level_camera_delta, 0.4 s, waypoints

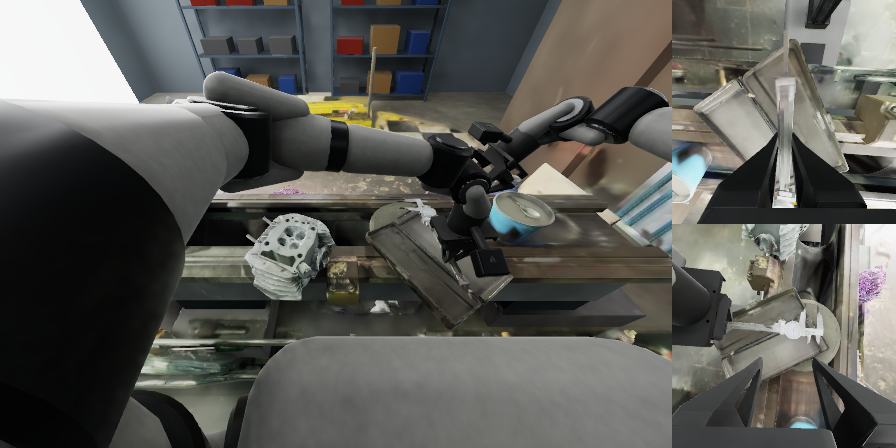R 298 311 422, -58 81 -7, -11 0 99, 62. L 240 396 284, 5 100 -7, -100 4 -5, 15. Base. Camera 518, 0 72 70, 100 0 0

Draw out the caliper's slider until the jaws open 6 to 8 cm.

R463490482505484502501 L460486488502519498485 B500500500
